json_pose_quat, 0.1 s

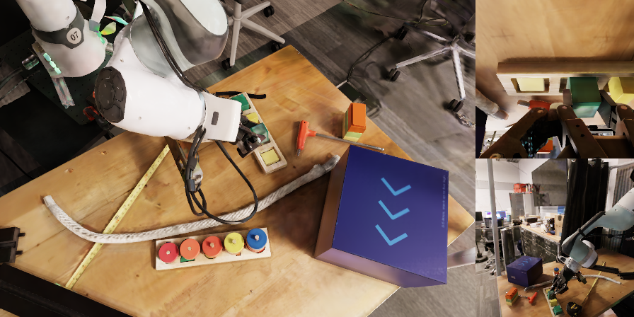R 564 97 37, 26 60 -76, -91 41 2, 27. Camera 765 -190 602, -30 34 -89, 75 66 0
{"arm": {"position": [0.564, 0.097, 0.037], "rotation": [0.287, -0.508, 0.788, 0.195], "gripper": 0.027}}

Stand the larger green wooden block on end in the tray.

{"arm": {"position": [0.565, 0.093, 0.038], "rotation": [0.272, -0.511, 0.794, 0.186], "gripper": 0.000}}
